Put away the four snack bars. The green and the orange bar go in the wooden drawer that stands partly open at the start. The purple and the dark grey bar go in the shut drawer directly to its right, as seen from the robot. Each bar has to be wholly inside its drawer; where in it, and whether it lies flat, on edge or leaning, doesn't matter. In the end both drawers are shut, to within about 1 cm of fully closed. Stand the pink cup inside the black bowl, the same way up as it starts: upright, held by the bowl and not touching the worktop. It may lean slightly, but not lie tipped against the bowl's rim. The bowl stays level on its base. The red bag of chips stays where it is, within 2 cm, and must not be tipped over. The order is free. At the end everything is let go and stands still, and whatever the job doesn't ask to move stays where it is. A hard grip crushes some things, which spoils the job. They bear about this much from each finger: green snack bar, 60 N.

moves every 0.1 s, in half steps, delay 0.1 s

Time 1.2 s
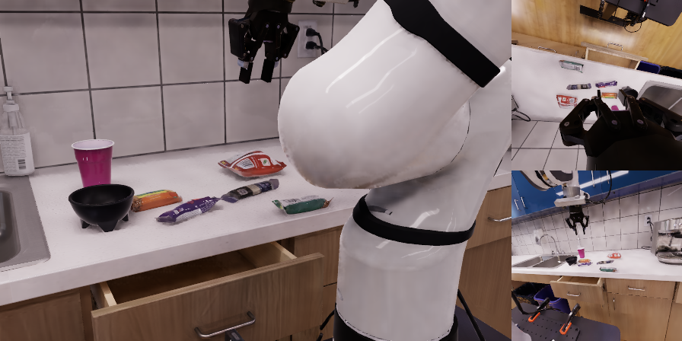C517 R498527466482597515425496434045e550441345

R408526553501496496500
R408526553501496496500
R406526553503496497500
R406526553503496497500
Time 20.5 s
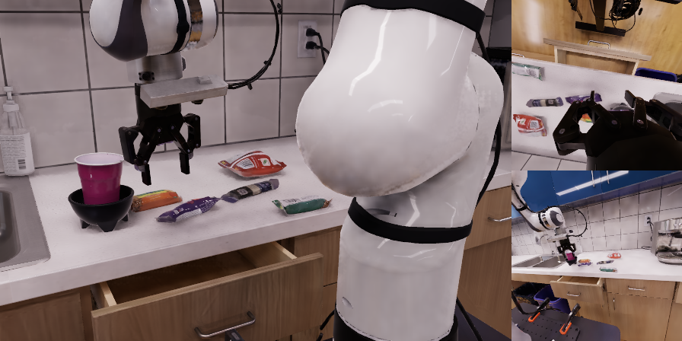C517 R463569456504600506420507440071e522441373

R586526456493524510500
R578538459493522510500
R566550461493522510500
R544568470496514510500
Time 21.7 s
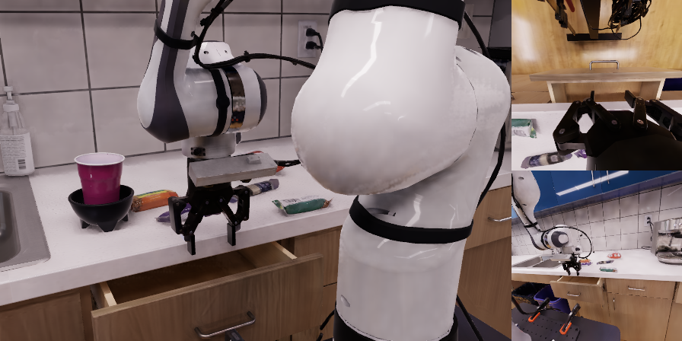C517 R481600447501600499411500454071e514446383

R503580508
R508558500
R514540489
R521520476
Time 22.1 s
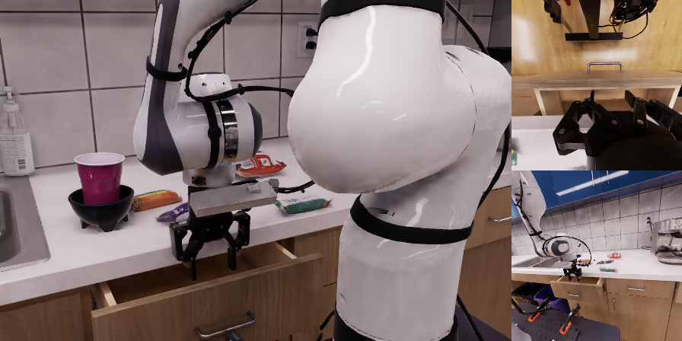C517 R481611446501600499412500453071e507451390

R528508466
R535500453
R544498436
R555498416
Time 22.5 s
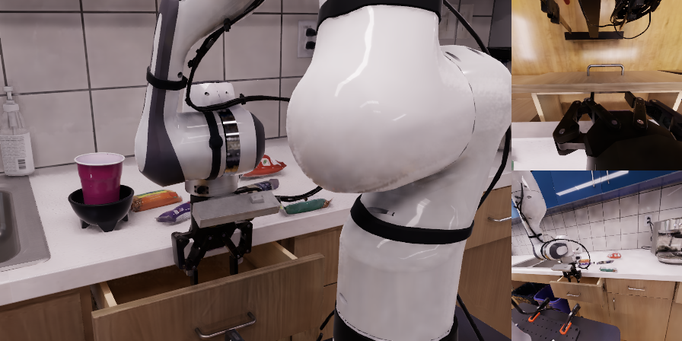C517 R482613444500600501412501453071e507451391

R559496406
R555496413
R552494422
R546494433
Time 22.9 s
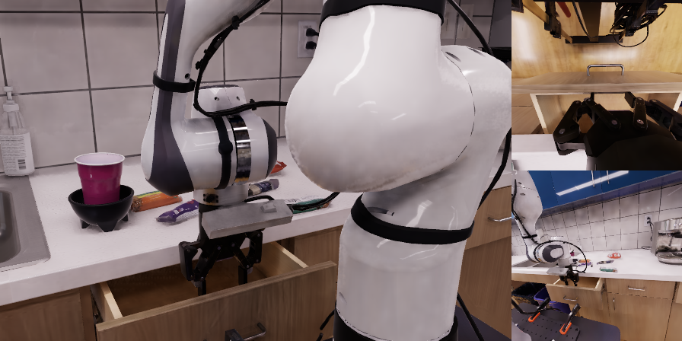C517 R487613435500600500412500453071e509450389

R541492445
R535492453
R532490459
R531490463
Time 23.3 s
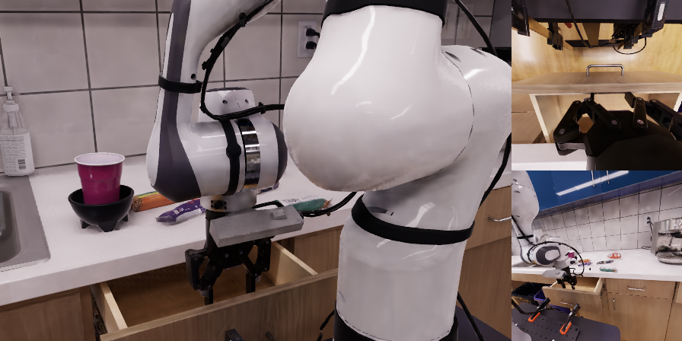C517 R490613429500600500412500453071e510448388

R530490464
R527490470
R527490470
R527490470
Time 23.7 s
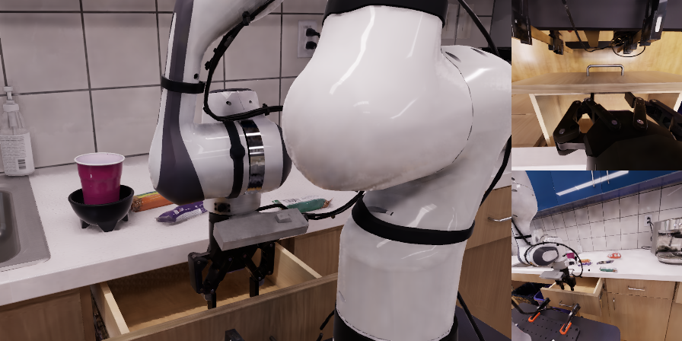C517 R491613426500600500412500453071e511448387

R525490474
R524492476
R523492480
R521492482
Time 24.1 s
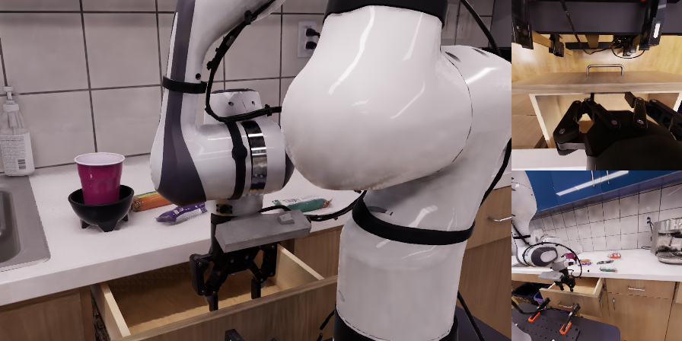C517 R492613425500600500412500453071e512448387

R520492483
R521492484
R520492486
R517492489
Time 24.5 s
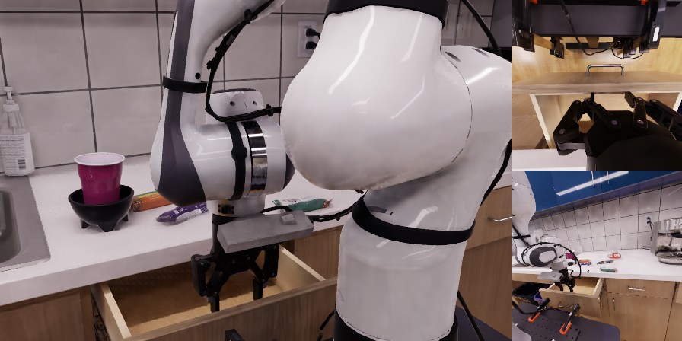C517 R493613424500600500412500453071e512447386

R510494493
R504496499
hold
R499500504
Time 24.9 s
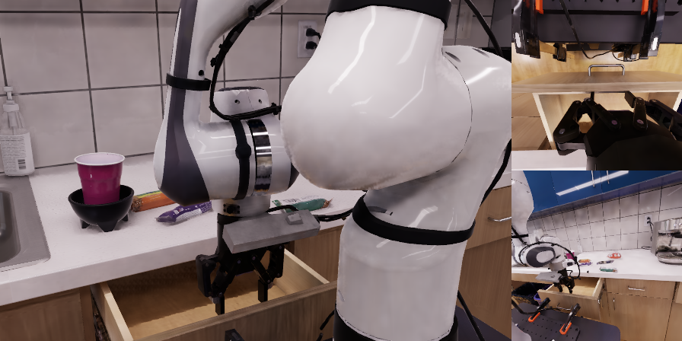C517 R495612422500600500412500453071e513446385

R499500504
R499502504
R499502504
R499502504
R499502504
R499502504
R497502503
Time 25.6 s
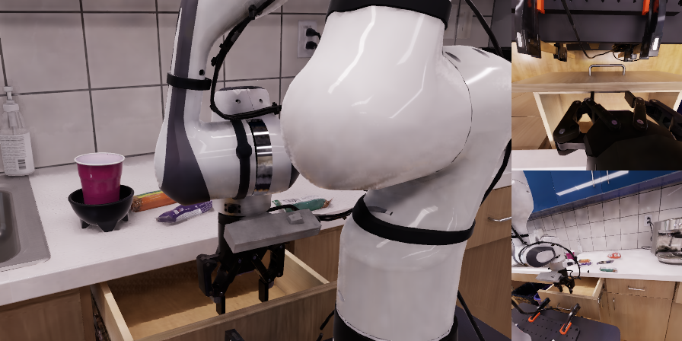C517 R495612422500600500412500453071e513446384

R496502501
R496502501
R493454507500508500500
R490406513500516500500
R482370516499534501500e652446372
R473340513500548503500e686448349
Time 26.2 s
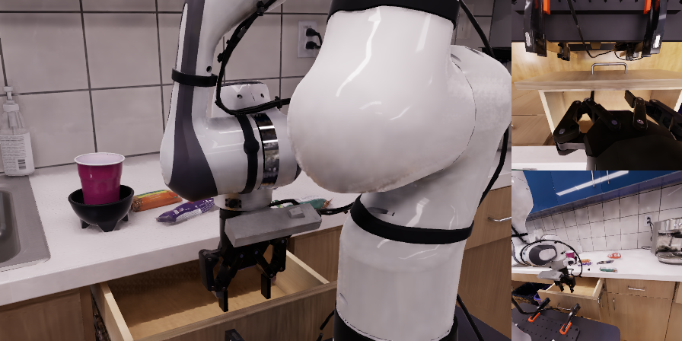C517 R495609424502600500411501455071e516445381

R469346523501558504500e665462368
R468364538504560504500
R462406553503554503500
R461442568501550499500
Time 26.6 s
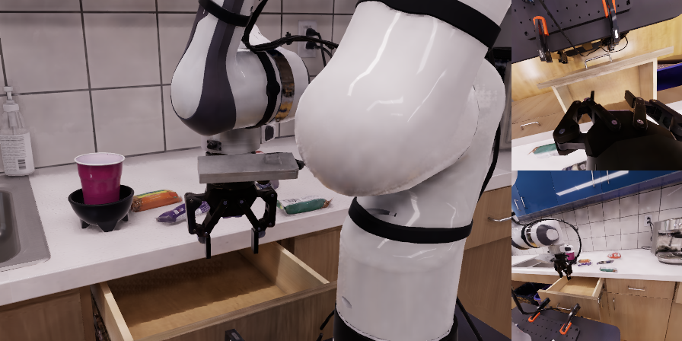C517 R490589429499600500402498480071e534439366

R458472579500546494500
R451490584499544493500
R445502587499542493500
R444510588496540493500
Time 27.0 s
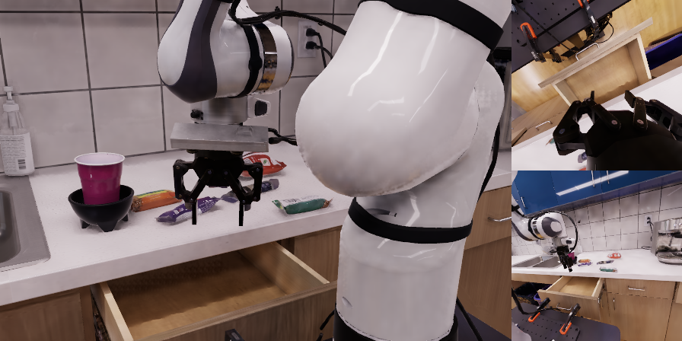C517 R484582439497600501400497501071e534439366

R442512589496540493500
R442512592496540493500
R442510592497542492500
R442510592496542493500
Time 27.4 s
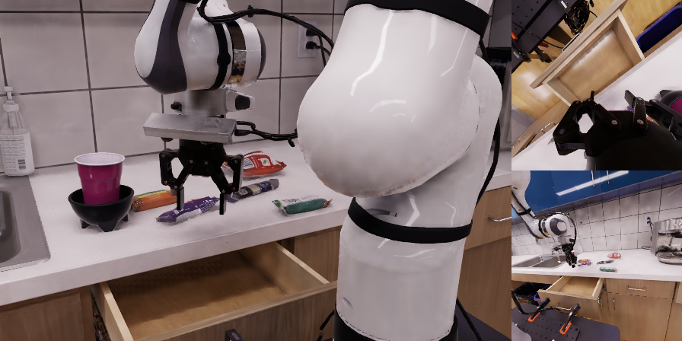C517 R476581451497600501402497520071e524441373

R441510591497542494500
R440512592497540494500
R441512591497540494500
R441512591496542493500
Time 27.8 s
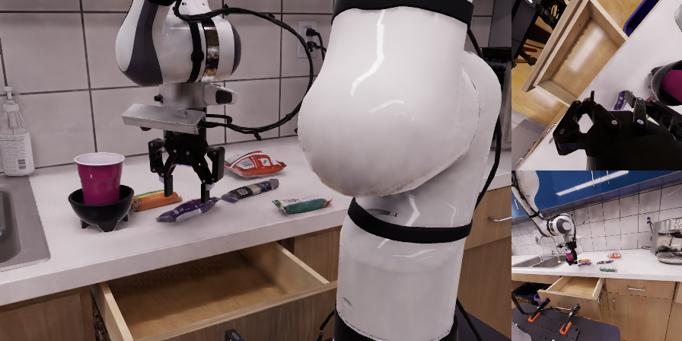C517 R468580464497600502408497538071e515444380

R441514591496542493500
R440514592497542494500
R441514594497542494500
R441516594497542494500
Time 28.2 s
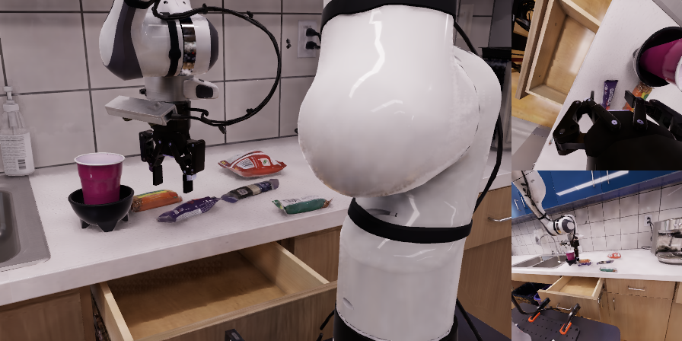C517 R459579476498600501416497555071e507449387

R445516592497542494500
R452516588497538494500
R465518572497532494500
R472518562496528496500
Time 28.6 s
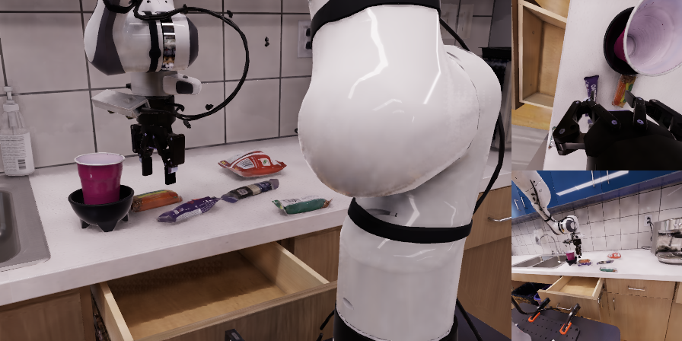C517 R451579487498600502427497569071e500455393

R478518554496524496500
R482516550496522496500
R488516544496520496500
R490518538496518496500
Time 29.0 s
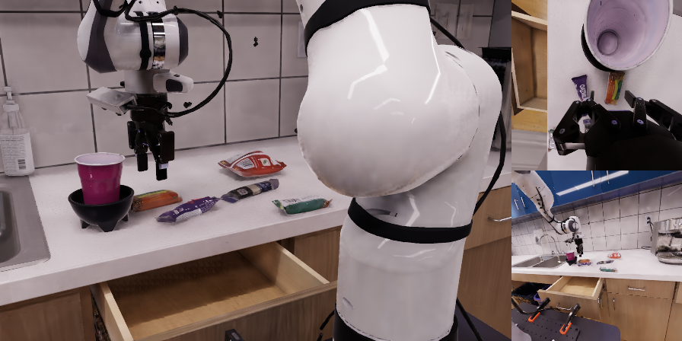C517 R446579494498600501434498575071e496460397

R493518533497518494500
R497518525497514494500
R497518523497514494500
R497518523496514496500
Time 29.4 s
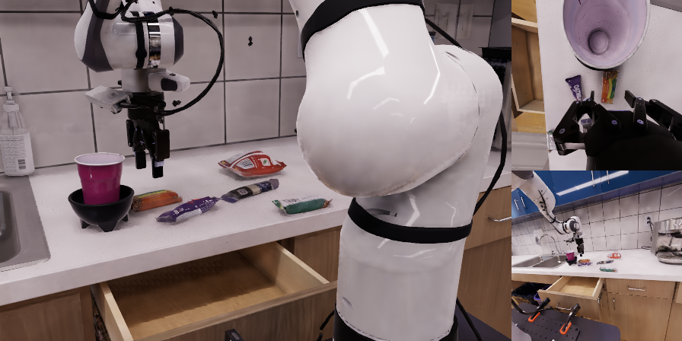C517 R444579497499600501438498578071e494463399

R496516524497514497500
R499516521497512497500
R503518517496510496500
R507518513496508496500
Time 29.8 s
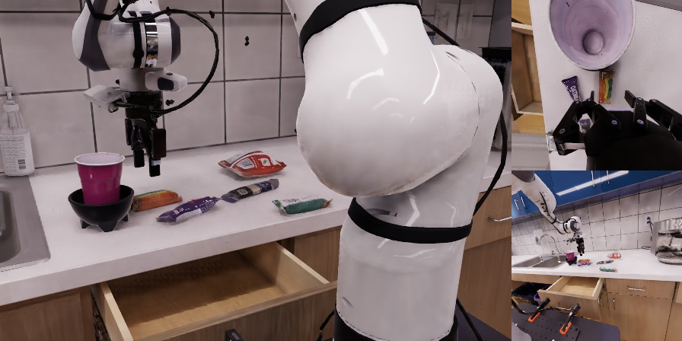C517 R443578499498600502440498580071e493464400

R507518510496508496500
R509518508497508497500
R509518508497508497500
R507516507497506497500
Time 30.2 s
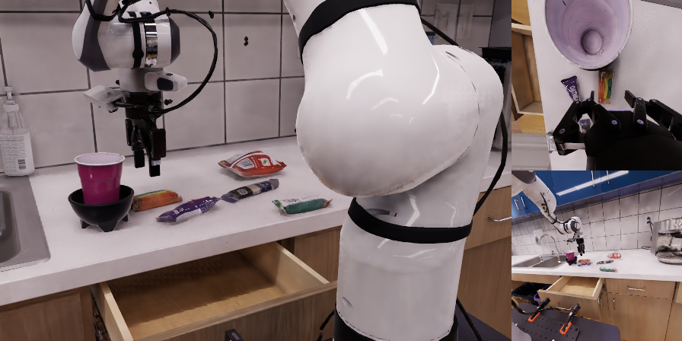C517 R443579500499600501441499581071e493465401

R504512504
R500506503
hold
R497498497
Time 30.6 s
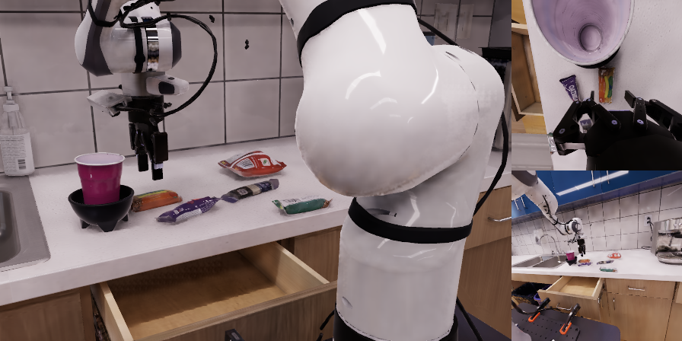C517 R444581501500600500443500582071e492467402

R497496497
R500496497
R503498497
R503498497
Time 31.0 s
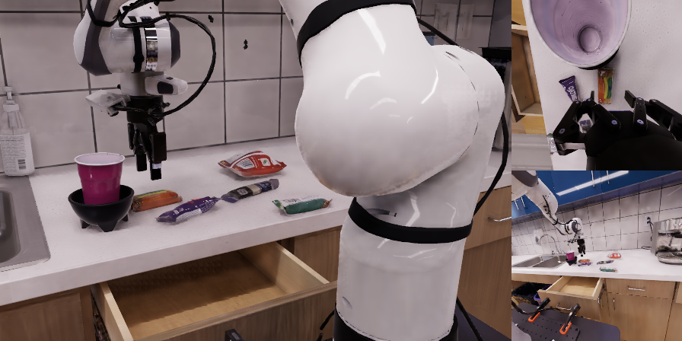C517 R443581501500600500443500582071e492467402

R503498497
R503498497
R503498497
R504520496
R506538494501502499500
R506552494
R503548500
R500546506
R499542507
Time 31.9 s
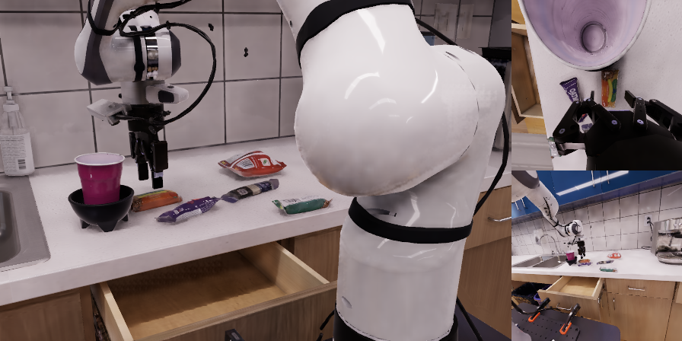C517 R444586499501600498443502582071e491468403

R499536507506502503500
R499534507504502504500
R497532508504504504500
R496530507504504504500
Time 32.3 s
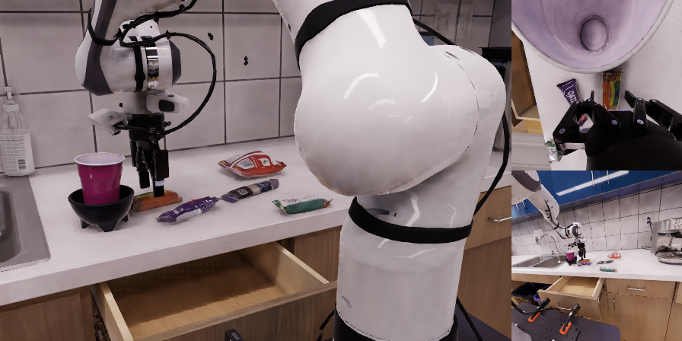C517 R445590498502600498443503582071e490470404

R496530507506502503500
R496528507506502503500
R496522507504502504500
R496516507504502504500
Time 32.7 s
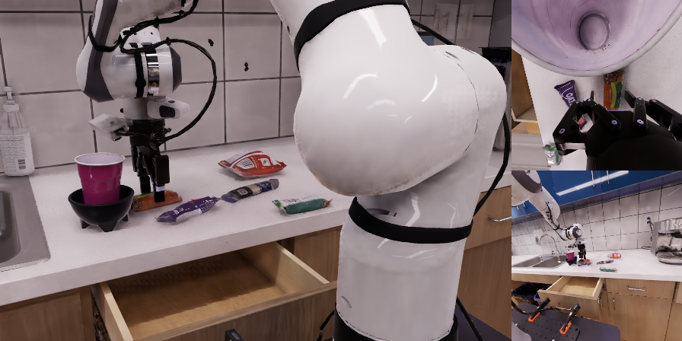C517 R445593498502600498444503583071e490471405

R494512509504502504500
R494510509504502504500
R494510509506502503460
R497510506506500503460
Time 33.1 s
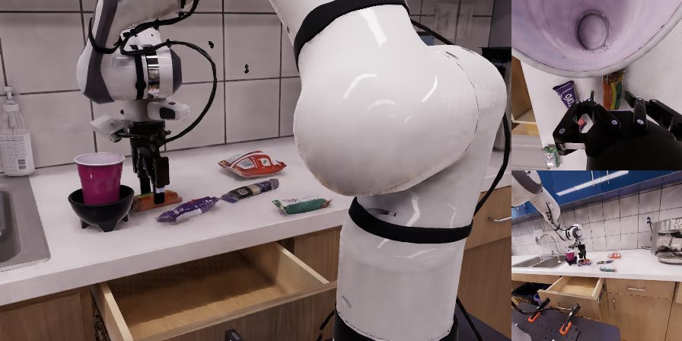C517 R445594499501600498444502583069e490471405

R497508503503500503460
R499504499501500501460
R499500499500500500460
R500498500500498500460
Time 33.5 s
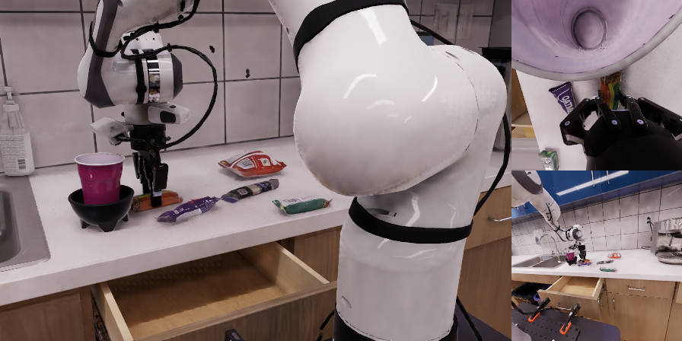C517 R445595499500600500445500583042e490472405

R500498500500498500460
R500498500500498500460
hold
hold
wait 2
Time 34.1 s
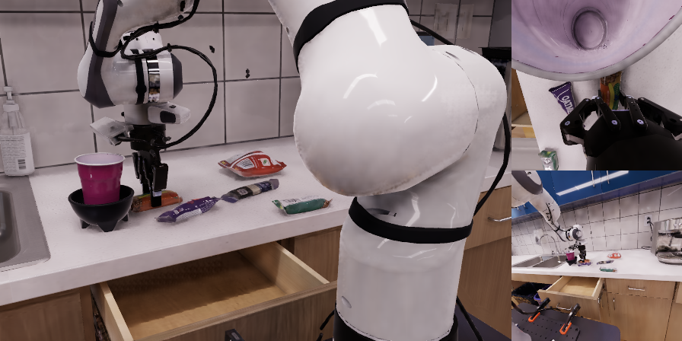C517 R444595499500600500445500583042e489472405

hold
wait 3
R511494508
R521488515
R527472518
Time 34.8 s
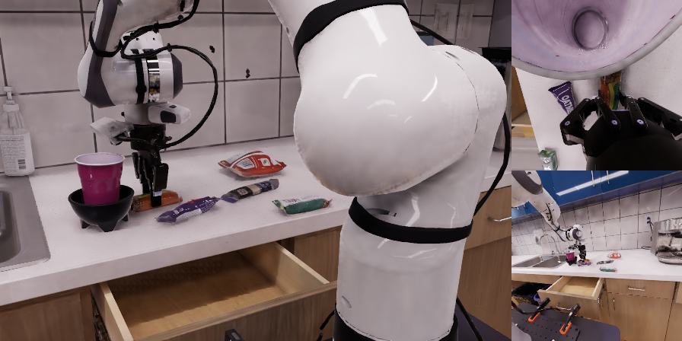C517 R445595500500600500444500583042e490472405

R526458520
R518430513497496500490
R511408506497492500490
R508374497496484499490
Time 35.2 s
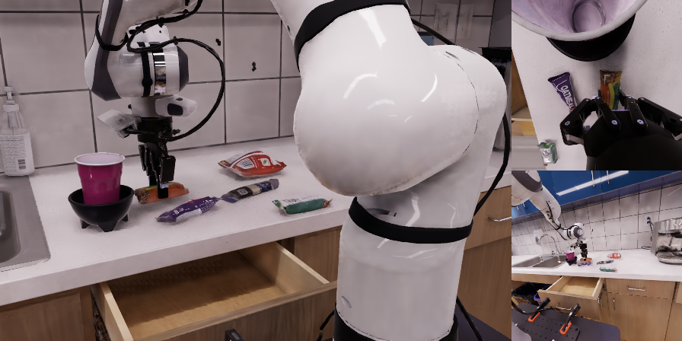C517 R448590503500600502443498582042e491470404

R508348494496476499490
R513332493496472496490
R517326491497470494490
R527352476497470492490
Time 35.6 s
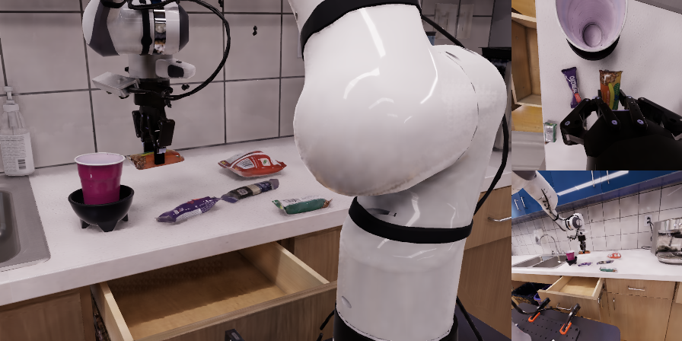C517 R446569503497600501435497576042e496463400

R537382460497470492490
R548438440497474492490
R553484421499476490490
R557516405499478490490
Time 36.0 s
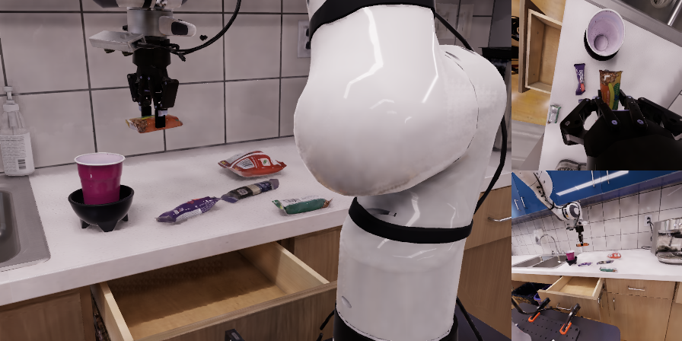C517 R448553499497600500425497566042e502455395

R556528401501478493490
R556528401503480494490
R556524401503480497490
R555520402503480497490
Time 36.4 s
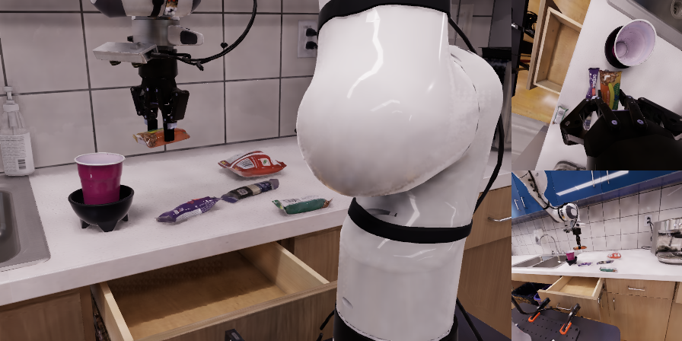C517 R454558486499600498419500558042e507450388

R553520404504480499490
R552518405506478497490
R552518405506478497490
R550518406506478497490
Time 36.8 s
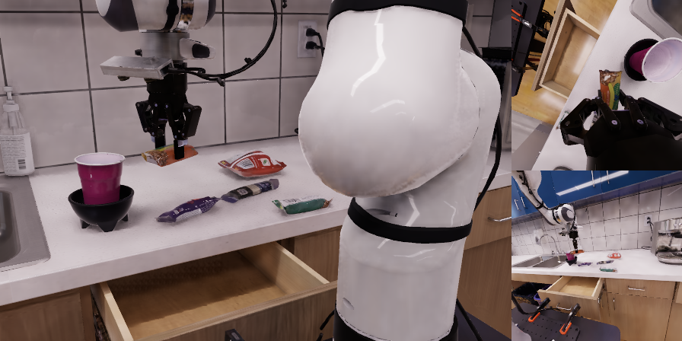C517 R460563473499600497414501550042e514445381

R550518409507480499490
R549518411507480499490
R549516411506480500490
R546516411506478500490
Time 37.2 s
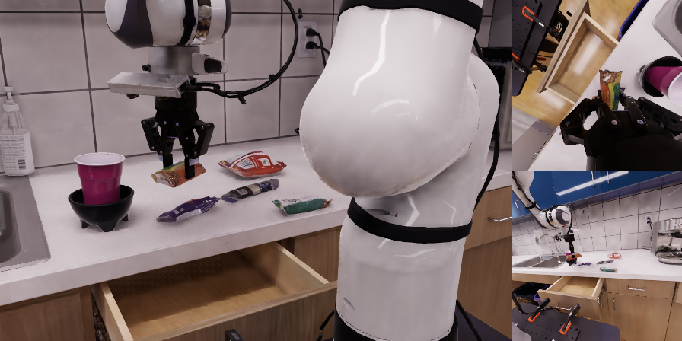C517 R467569460500600498409501542042e521442375

R546516413506478500490
R545518415507478499490
R543520416507478499490
R539530426506480500490
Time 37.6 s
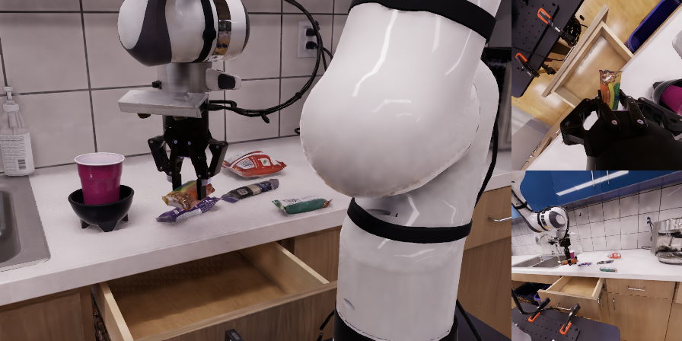C517 R473574447500600497406501533042e528440370

R534542435507482501490
R527558456507486501490
R520570472507490499490
R511580489506494497490
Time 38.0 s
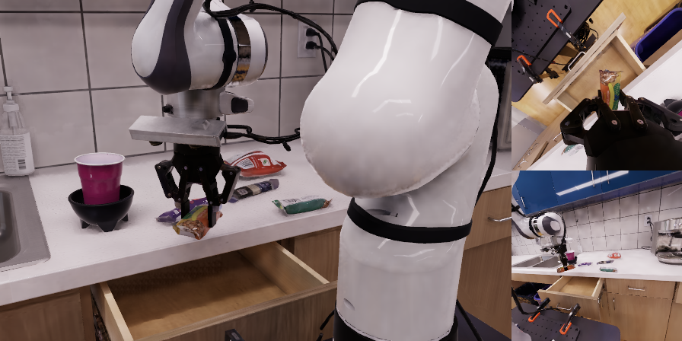C517 R477582436499600498404500527042e530439368

R504590501506496497490
R499598510
R496602513
R494604514
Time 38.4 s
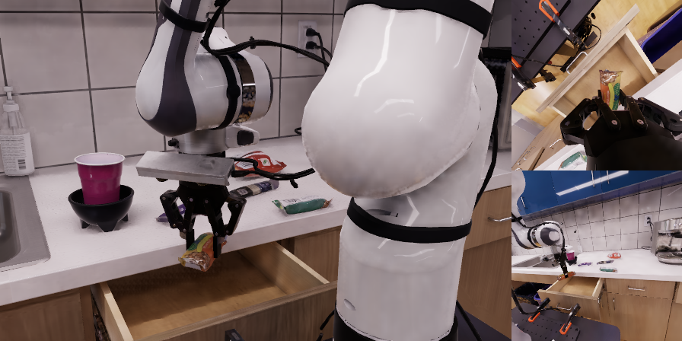C517 R479594434499600500403499525042e522441373

R492606514
R490606518
R490608521
R490604521
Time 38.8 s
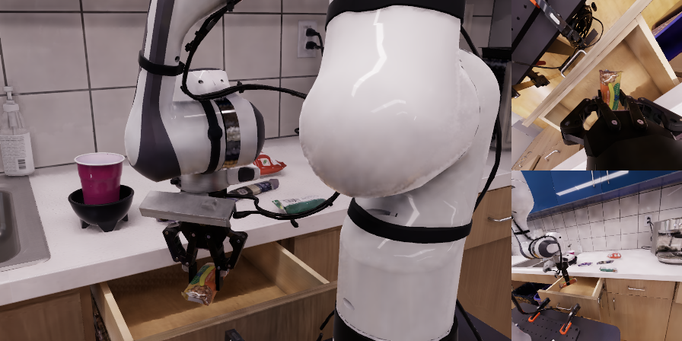C517 R480609433500600501403500525042e508447383

R489596520
R486582517
R482568516
R480556514
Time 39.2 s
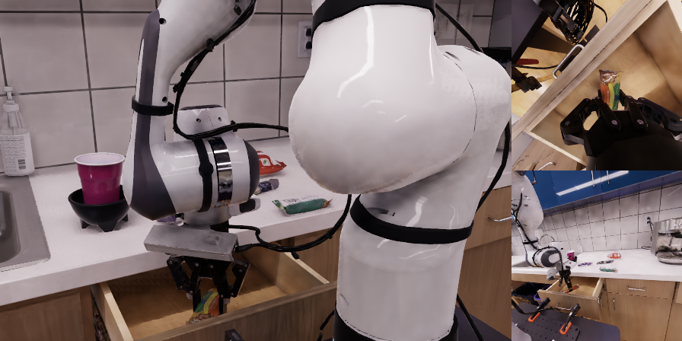C517 R481621434501600501403501525042e500456394

R479546513
R480538511
R482532510
R482528510
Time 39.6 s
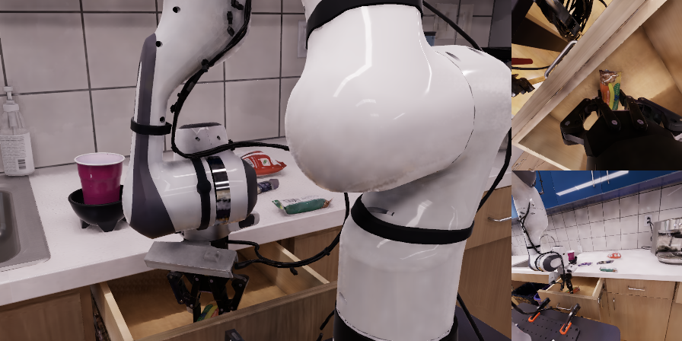C517 R480628434502600501403501525042e497461400

R482526510
R483522509
R483520509
R483518509
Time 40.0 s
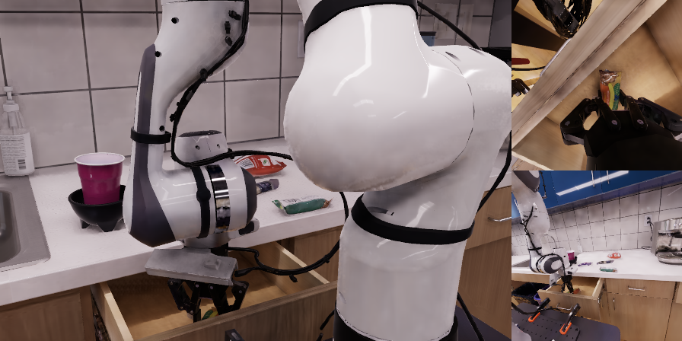C517 R481631434502600501403501525042e496464402

R482514507
R482510507
R482508507
R482506507
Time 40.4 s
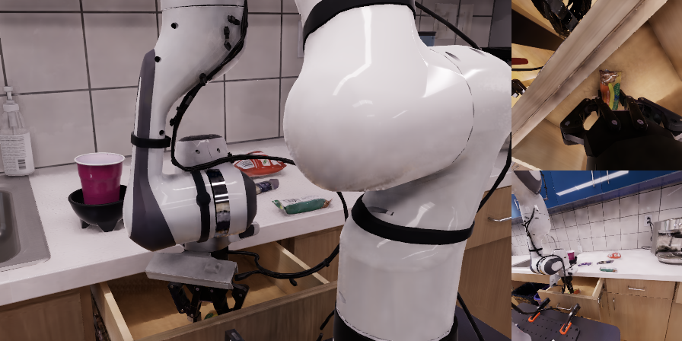C517 R481632435502600501403502525042e496465403

R482506507
R486504506
R492504506
R497502503
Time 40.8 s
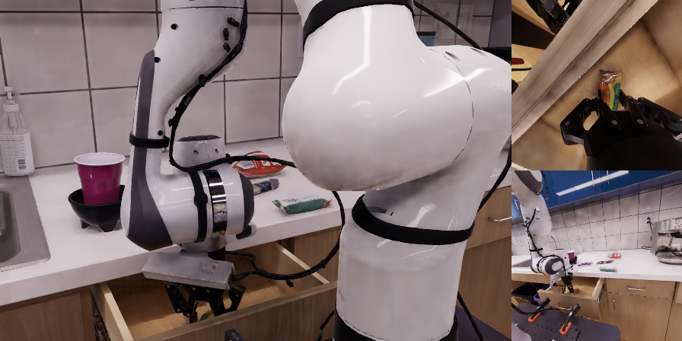C517 R479632435500600501403500525042e496466404

hold
hold
hold
hold
R501498499499500499515
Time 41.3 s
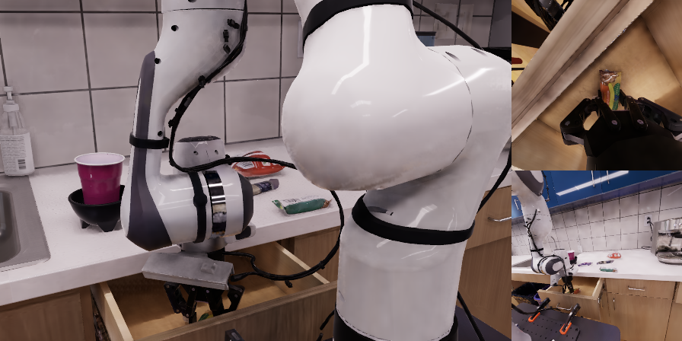C517 R478633436500600501403500525042e496466405

R501498499499500499515
R501498499499500499515
R501498499499500499509
hold
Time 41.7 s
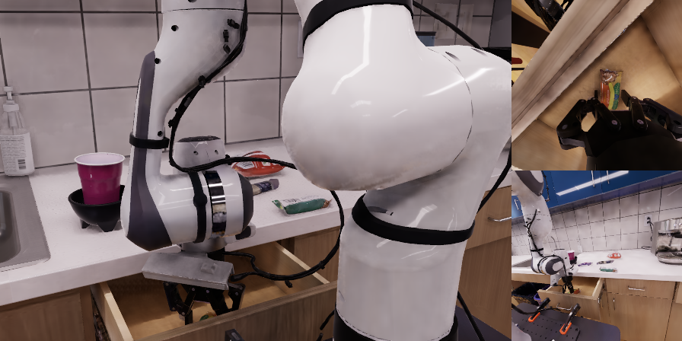C517 R478633436500600501403500525057e496466405

hold
hold
hold
hold
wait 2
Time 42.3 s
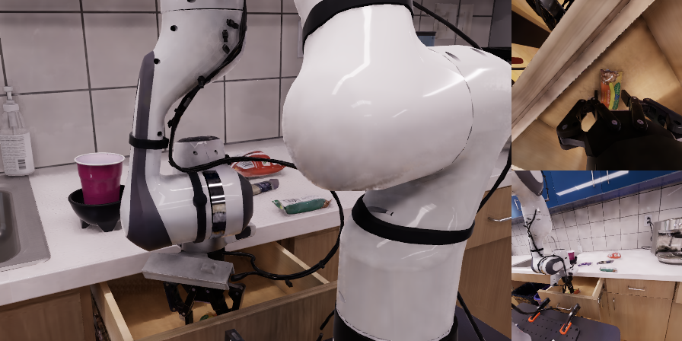C517 R478633436501600500403500524057e496466404

R499448499
R499398499
R497352497
R497324492
